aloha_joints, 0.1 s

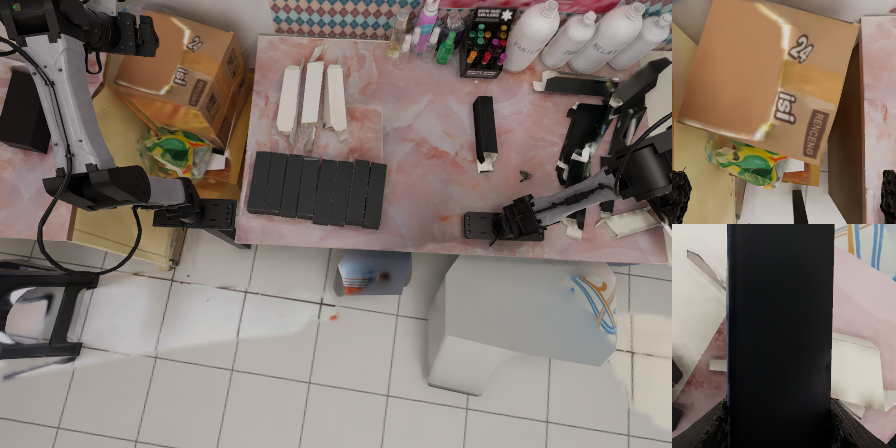R joints -70 104 79 -60 23 77, 56 -754 111, -34 -21 -92, -51 86 0, 40. L joints 12 76 99 -84 5 11, 274 444 329, 50 2 -87, -1 -100 -2, 94. Camera -204 20 987, 19 1 -98, 5 -100 0
[0.201, 1.324, 1.736, -1.464, 0.091, 0.189, 1.00, -1.230, 1.822, 1.383, -1.040, 0.406, 1.349, 0.42]

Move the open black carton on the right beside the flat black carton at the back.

[0.201, 1.324, 1.736, -1.464, 0.091, 0.189, 1.00, -1.220, 1.826, 1.407, -1.065, 0.430, 1.354, 0.41]
